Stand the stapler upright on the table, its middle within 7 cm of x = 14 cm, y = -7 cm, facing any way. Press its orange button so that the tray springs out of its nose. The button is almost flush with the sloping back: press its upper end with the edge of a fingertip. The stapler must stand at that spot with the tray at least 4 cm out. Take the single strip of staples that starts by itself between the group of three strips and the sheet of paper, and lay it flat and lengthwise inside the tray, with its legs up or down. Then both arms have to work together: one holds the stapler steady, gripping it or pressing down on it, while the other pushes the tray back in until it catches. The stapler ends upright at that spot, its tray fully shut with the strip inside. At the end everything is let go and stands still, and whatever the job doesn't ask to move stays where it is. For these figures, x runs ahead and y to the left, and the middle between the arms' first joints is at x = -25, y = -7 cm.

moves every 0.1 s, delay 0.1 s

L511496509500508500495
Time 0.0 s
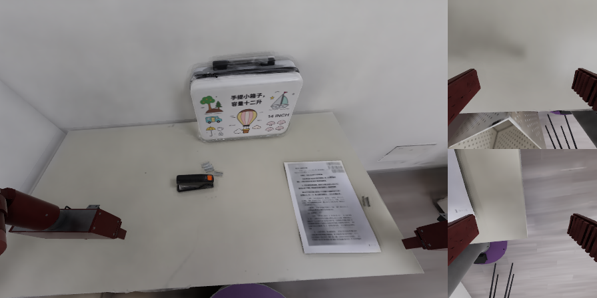C555 R623634262501600500600499495092e673605205 L415630268499600501600501500092e371611216

L524493517500516500495
L535489526500523499490e505474537
L542486533500528499491e506466544
L544485534500529500489
L545486534500529500491
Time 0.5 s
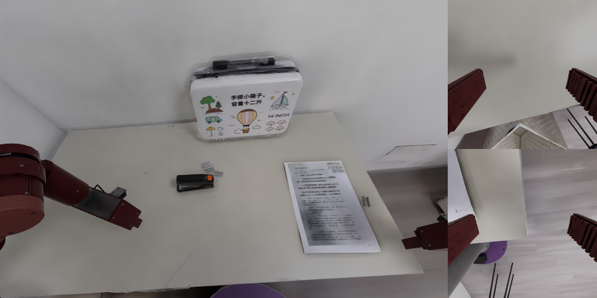C555 R623634262501600500600499496092e673605205 L430625280498600501593502463077e376601231

L546489536500529499495
L547494536500530499500e524468536
L547497535500530500500e526468533
L545500534500530500500
L547499535500530500500
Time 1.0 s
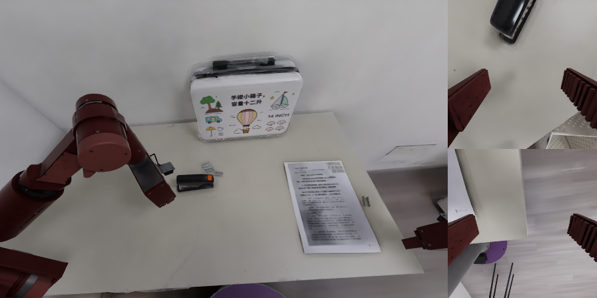C555 R623634262501600500600499495092e673605205 L455622298499600501558501418070e391587249

L546501535500529500500
L540500528500524499500
L531500522500519500500
L518500511500510500500
L506499502
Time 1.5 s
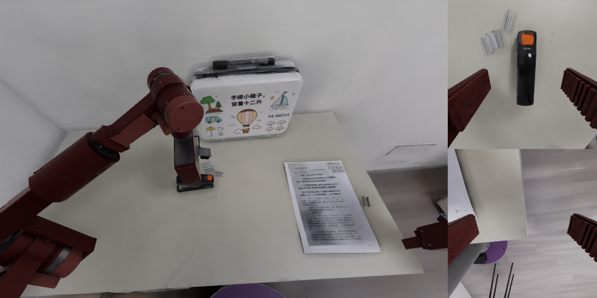C555 R623634262501600500600499495092e673605205 L475622312500600501516501401070e408578258

hold
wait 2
L498508499500500500495
L495515498500500500495
L494522496500501500490
L493527496500501500491
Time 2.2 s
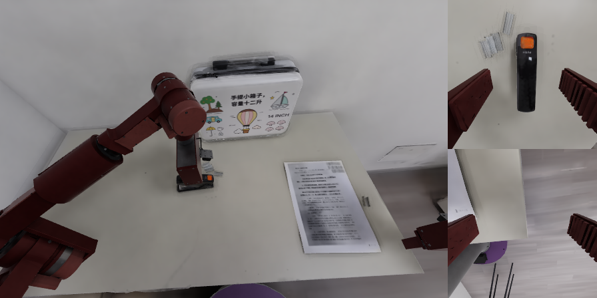C555 R623634262501600500600499495092e673605205 L474626312500600501515501401063e408579258

L494528497499500500490
L496527499499500500493
L498521500500500500494
L498517499500500500495
L499509499500500500466
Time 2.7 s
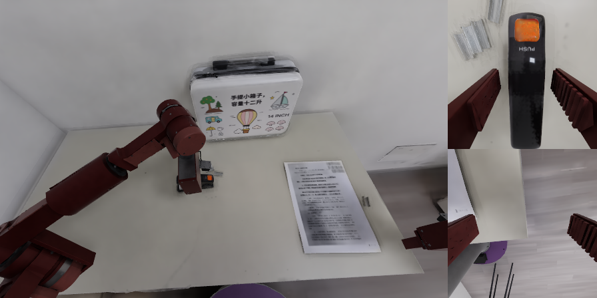C555 R623634262501600500600499495092e673605205 L472638311500600501515501401049e405585255

L500503500500500500467
L501500500500500500487
L500500500500500500487
L500500500500500500487
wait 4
L501491499
L502482499
L515482490
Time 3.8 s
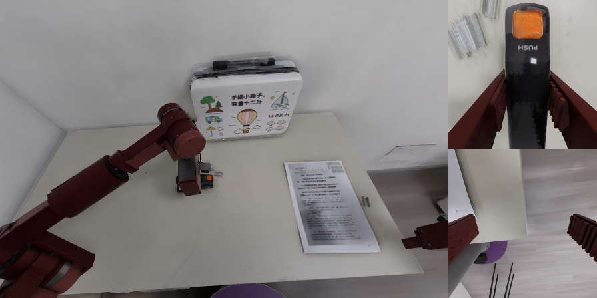C555 R623634262501600500600499495092e673605205 L472638311500600500515501401029e406586254

L527485480
L539491471
L545497467
L549500464
L550501463
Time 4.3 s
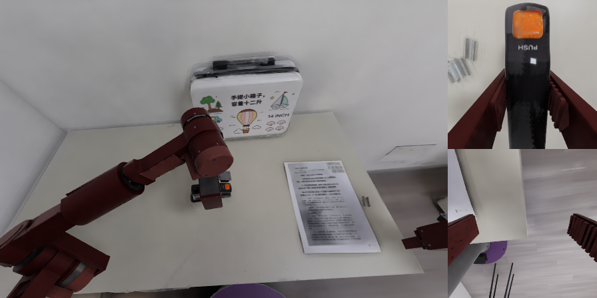C555 R623634262501600500600499495092e673605205 L489632297500600501516501401029e415586255

L550501463
L549501463
L543504468
L538508472
L526514481
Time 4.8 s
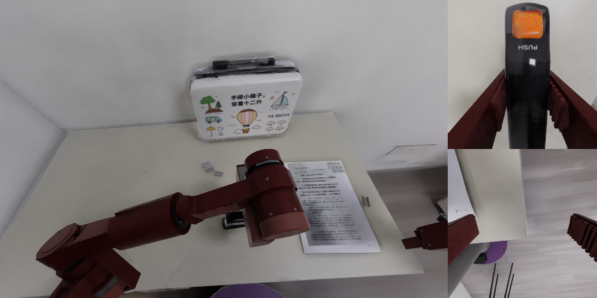C555 R623634262501600500600499495092e673605205 L514634278500600501515501401029e432589254

L514518489
L506513495
L502508499
L500504500e496497502
Le496496503
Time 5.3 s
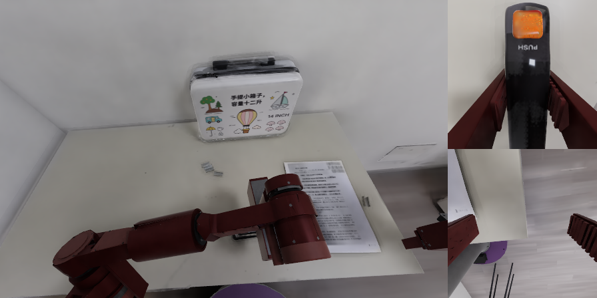C555 R623634262501600500600499495092e673605205 L520640273500600501515501401029e436592251

hold
hold
hold
R485498501499507501495 L500500500500500500514
R470496503497513503495
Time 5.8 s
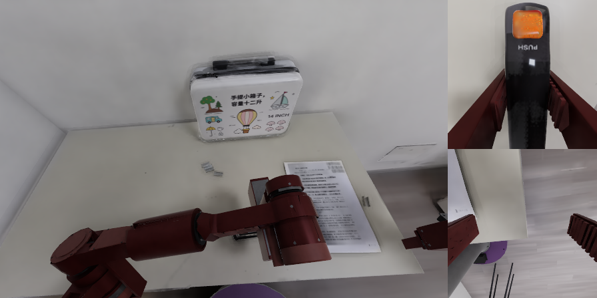C555 R622634262501600500600499493091e672606207 L520640273500600501515501401032e436591252

R455494505496518504492 L500500500500500500513
R445493506495524505493e468501534 L500500500500500500508
R439492506495524506491e469498533 L500487500
R442492506495523505492 L500475500e500482510
R442492506495524505490 L496469508e496477512
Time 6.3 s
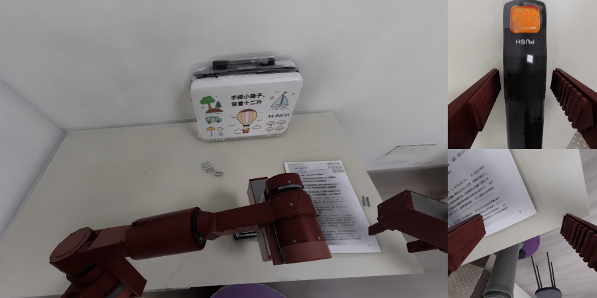C555 R596630265491599493588505453077e656608221 L519638273500600500515500401049e435589253

R441493506495524505493 L490466516
R441493506495524505491e466499519 L480479529500501500500
R442492506495524505492e470496517 L472492540500503500500
R444491507495524505490 L467503547500506500493
R442492506495524505492 L465510550500510500493
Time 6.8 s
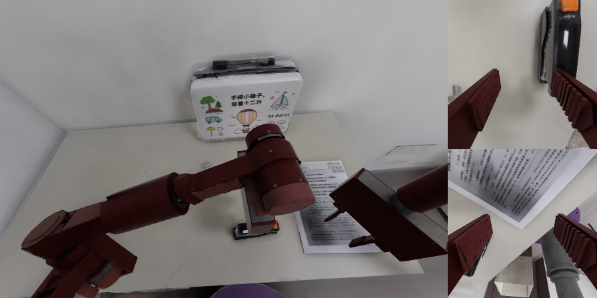C555 R565626269478597491555505417060e635610231 L511627287500600500510500401047e431580258

R444495505496523505492 L463513552500510500492
R449498505496521505494e470502503 L464514551501510500494
R457504504497515503500e477501502 L465516548501510500493
R466509503498509502500 L467516544500510500494
R475511502499506501500 L477519531500506500500
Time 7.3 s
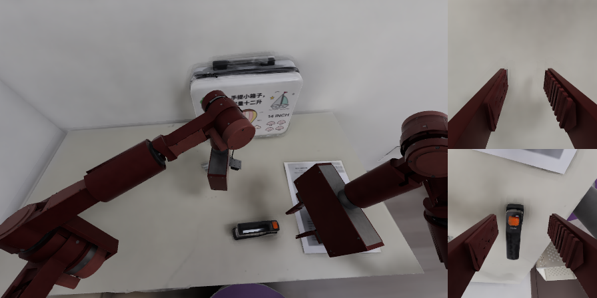C555 R539626273468594495520502402050e618612234 L493635314500600501490501401034e422577260

R482511501499504501500 L486522519500502500500
R491509500 L494516509
R498506500 L499511502
R500503500 L500505500
hold
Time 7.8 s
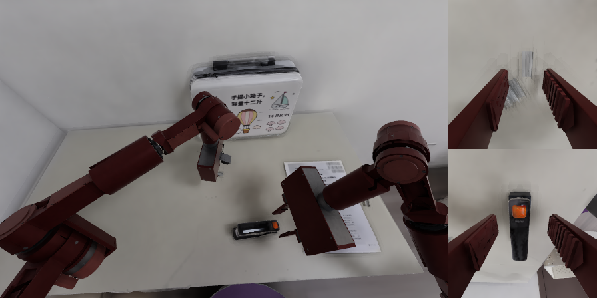C555 R532630274466594496515501401050e614614233 L487642322500600501486501401033e422577260

hold
hold
R501504495 L501503500500501500495
R502507490500501500500 L502506499500501500495
R503510486 L501507499
R503513484 L501508499500501500500
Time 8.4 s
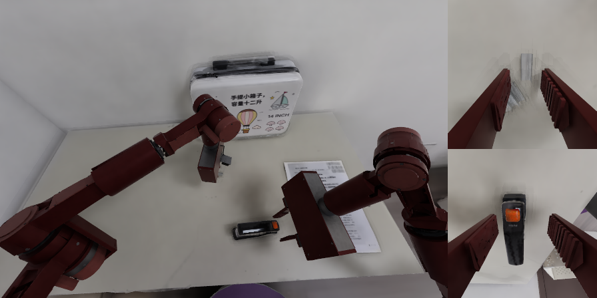C555 R533633270466594496514501401050e615616230 L488644322500600501485501401029e422578259

R501512490 L501507499
R500511496 L500506499
R500508499 L500504500
R500505500 L500503500
R500503500
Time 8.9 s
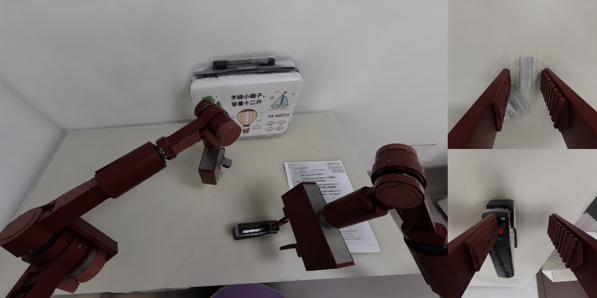C555 R533637267466594496514501401050e617619227 L488647321500600501484501401029e422579259

Re504498503
Re504497503
hold
hold
hold
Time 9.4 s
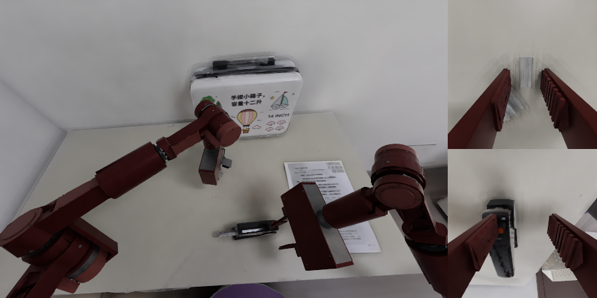C555 R533637268465594496515502401050e618619227 L488647321500600501484501401028e422579259

R500497500 L500500500500500500479
R501493500 L500500500500500500478
R501491502 L500500500500500500494
R499490504
R496491510
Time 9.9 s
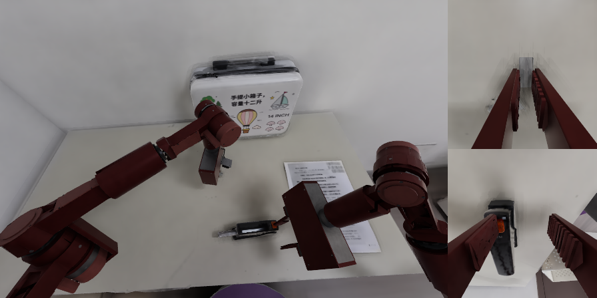C555 R533635268466594496514501401050e617618228 L488647321500600501484501401011e422579259

R493492516
R493494515
R494495512
R496498506
hold
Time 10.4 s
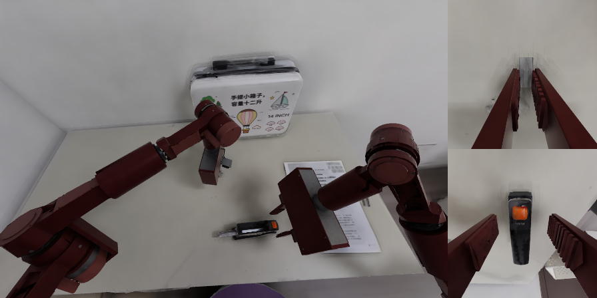C555 R531631274466594496514501401050e614614233 L488647321500600501484501401011e422579259

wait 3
L500494500
L500487500
L499478483500500500504
L497471468
L496473455500499500500
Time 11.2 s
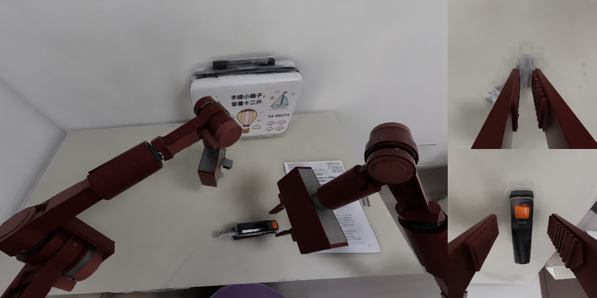C555 R531631274466594496514501401050e614614233 L488639315500600501483501401011e418579259

L495476447500496501500
L495484442500491504500
L495489439500487505500
L494492438499486505500
L496493438500486505500
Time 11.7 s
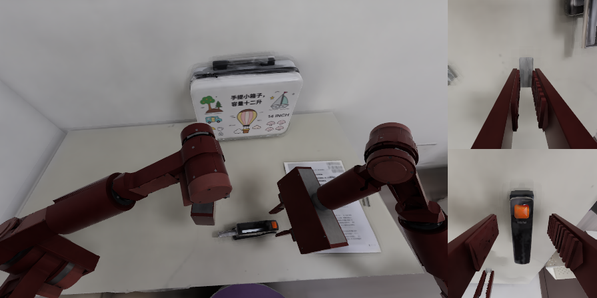C555 R531631274466594496514501401050e614614233 L484630286494600501501501400011e410584256

L500498454500490504500
L504502469500494503500
L506505485500497501500
L508507496
L506505500
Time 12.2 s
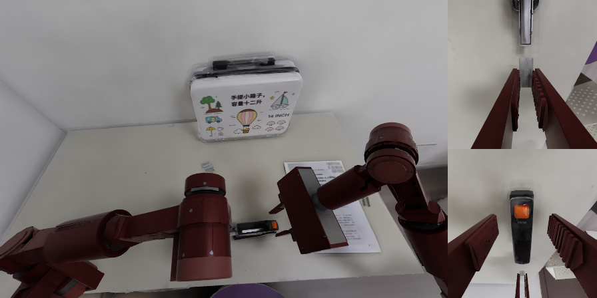C555 R531631274466594496514501401050e614614233 L485630269489599500515501401011e411590253

L503503500e500494503
L502502500e499493503
hold
hold
hold
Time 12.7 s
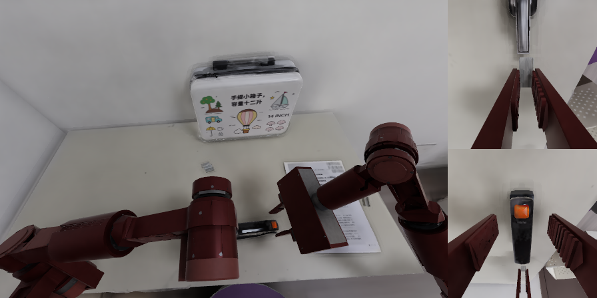C555 R531631274466594496514501401050e614614233 L486632268489599499514501401011e412589254

hold
L504502501
L509505502
L513508504
L517509504
L514508503
L509507502
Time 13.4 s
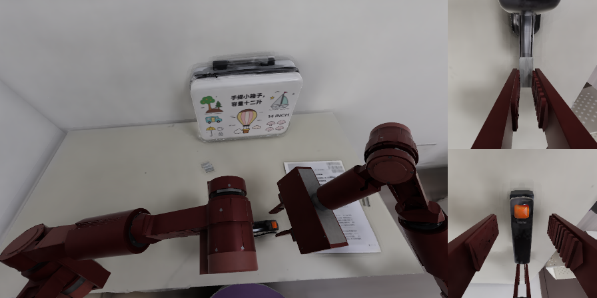C555 R531631274466594496514501401050e614614233 L492635270489599499515501401011e416589254

L505506501
L504505501
L502503501
hold
hold
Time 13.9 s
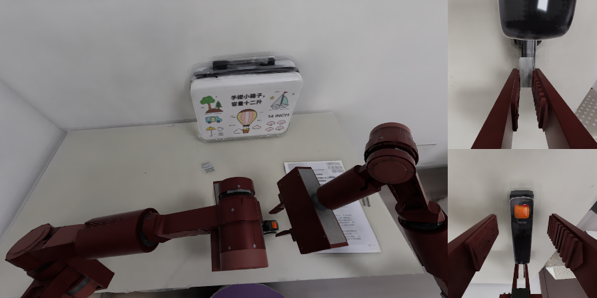C555 R531631274466594496514501401050e614614233 L494638270489599500515501401011e418589254

hold
L501500499
L502501498
L502501498
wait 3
L500501500
L501502500
L501503500
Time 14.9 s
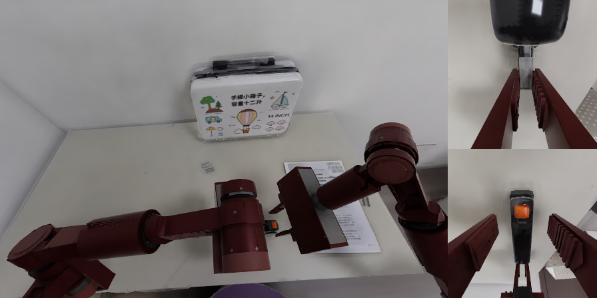C555 R531631274466594496514501401050e614614233 L495638270489599500515501401011e419590254

L501503500
L501502500
hold
hold
hold
R498502500 L500500500500499500514
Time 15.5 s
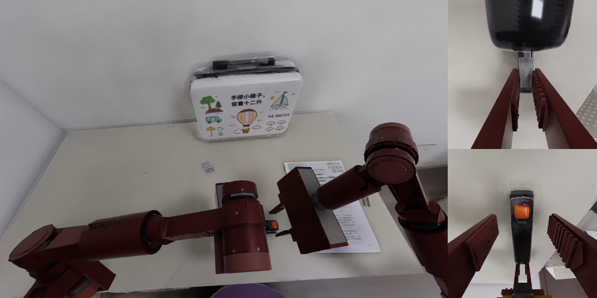C555 R530631274466594496514501401050e614614233 L495639270489599500515501401011e419590254

R496505499 L500500500500499500511
R493507499
R491509499
R491510498 L500497500
R491509498 L500494500
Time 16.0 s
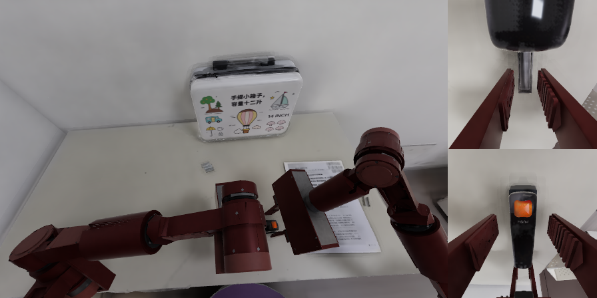C555 R527635274466594496514501401050e612615232 L495639270489599500515501401022e417590253

R491509499 L494492499501500495500
R491509499e489505494 L486492498502500489500
R492508499e489505494 L484494498502500488500
R493506498 L484497497502500489500
R497503499 L491499498501500494500
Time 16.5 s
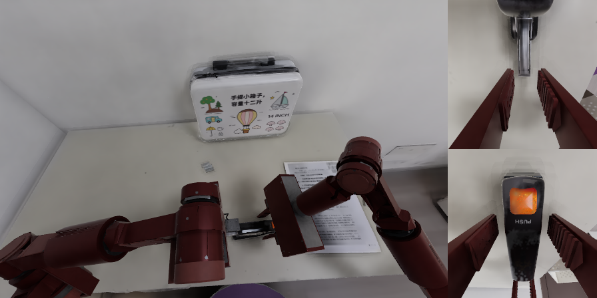C555 R523639274466594496514501401050e609617230 L491635269504600502515501401022e408593251

L496500500
hold
hold
R500500500500500500483 L495503499500500496486
R500500500500500500483 L490506498501500492486
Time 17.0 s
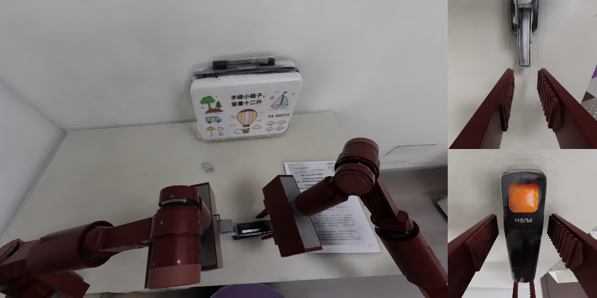C555 R522640274466594496514501401045e608617230 L489635269509600502515501401017e402595248

R500500500500500500477 L491511499501499494488
R500500500500500500482 L494514500501499496492
R500500500500500500488 L503511500
R500500500500500500488 L510508501
R500500500500500500488 L517505503
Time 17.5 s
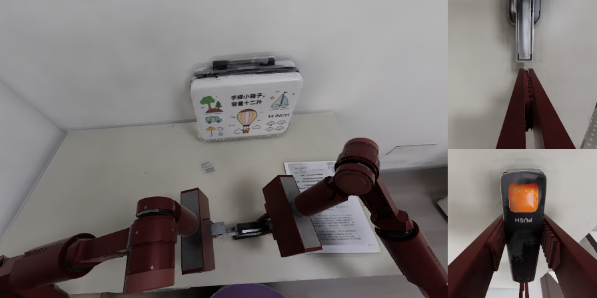C555 R522640274466594496514501401029e608617230 L487641268517599503516501401000e395600242

L520503504e520505504
L522502504e521504504
Re495502497 L524502503
Re495503497 L519502503
L516501503
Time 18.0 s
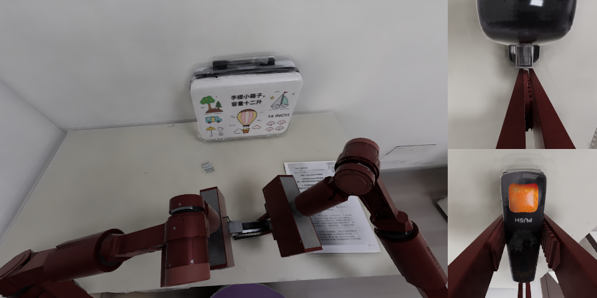C555 R522640274466594496514501401029e607617229 L498643270517599503515501401000e404601244

L511500502
L507500501
L503500501
hold
L495496499
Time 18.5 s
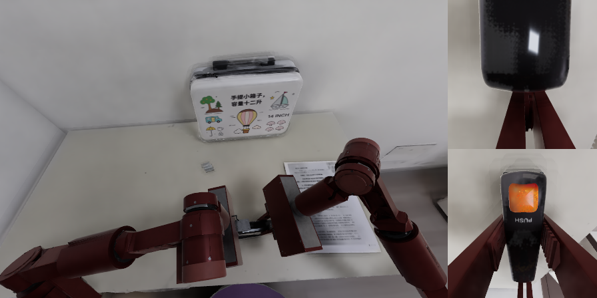C555 R522640274466594496514501401029e607617229 L502643271516599503515501401000e408600246

L489493498
L486492498
L485492498
L491495499
L498499500
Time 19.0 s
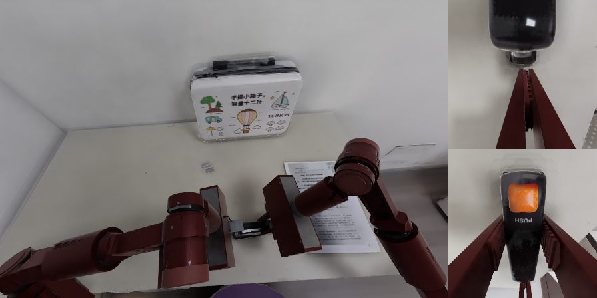C555 R522640274466594496514501401029e607618229 L497640270517598504515501401000e404600245

hold
hold
R500500500500500500514 L495495499
R500500500500500500507 L490489498
R500500500500500500518 L486483498
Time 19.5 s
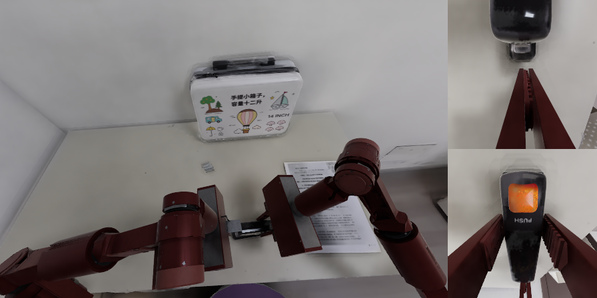C555 R522640274466594496514501401037e607617229 L496638269517598503515501401000e403599245

R500500500500500500517 L483479498
R503492500500500500505 L482478498
R506483501 L482478497
R512477503 L485482498
R517473503 L489486498
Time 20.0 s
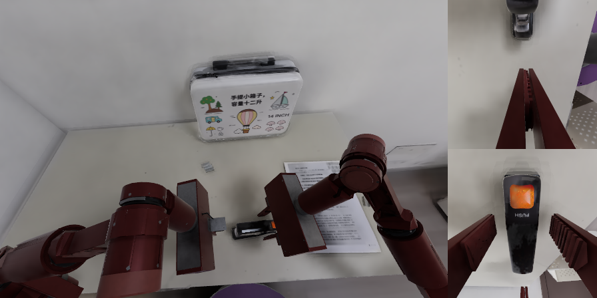C555 R524636274466594496514501401054e607616231 L487627268517598503515501401000e398596246

R526474505 L494492499e500503498
R531477506 L498498500e503506497
R528483506
R523487505
R512493502
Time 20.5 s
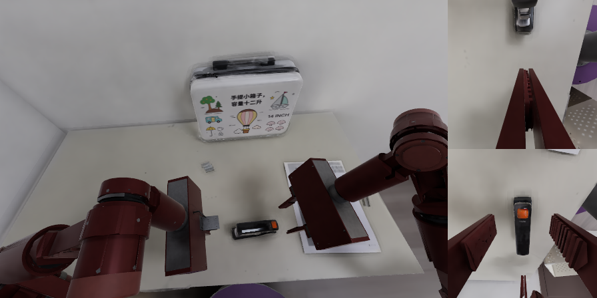C555 R537624276466594496514501401054e613613234 L484624268517598504516501401000e397596246

R503498501
hold
hold
hold
hold
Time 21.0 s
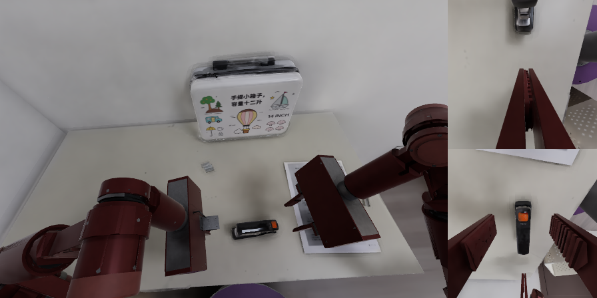C555 R540623276466594496514501401054e615612235 L484624268517598504516501401000e397596246

hold
hold
hold
hold
hold
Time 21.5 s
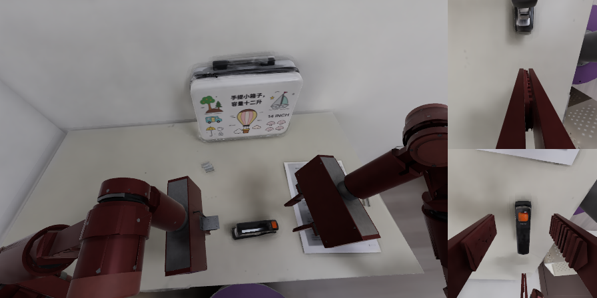C555 R540623276466594496514501401054e615612235 L484624268517598504516501401000e397596246

hold
hold
hold
hold
hold
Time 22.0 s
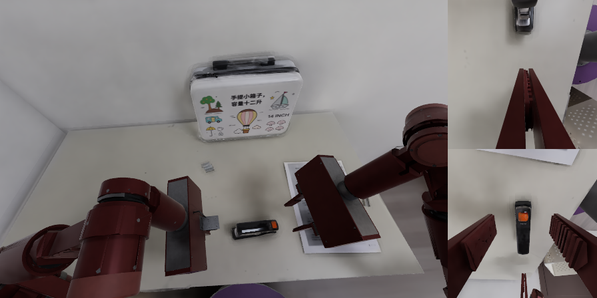C555 R540623276466594496514501401054e615612235 L484624268517598504516501401000e397596246

done
